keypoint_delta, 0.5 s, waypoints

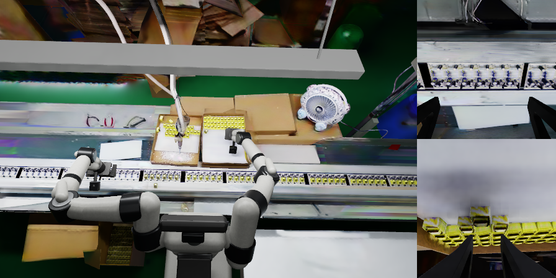R 170 1246 729, 1 81 59, -100 -2 5, 28. L -497 1169 430, -1 100 0, -100 -1 2, 89. Camera 1288, 2 88 48, 100 -2 0

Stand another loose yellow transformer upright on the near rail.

R504503499504501500495502498 L500500500499500501499501501
